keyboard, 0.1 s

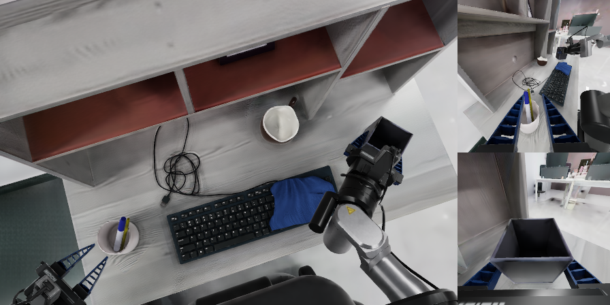R 388 981 237, 50 38 78, 84 -1 -54, 87. L -280 868 -31, 65 25 72, 74 0 -67, 35. Camera 1065, 0 98 22, 100 0 0

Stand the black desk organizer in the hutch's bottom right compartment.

R> r6 x41
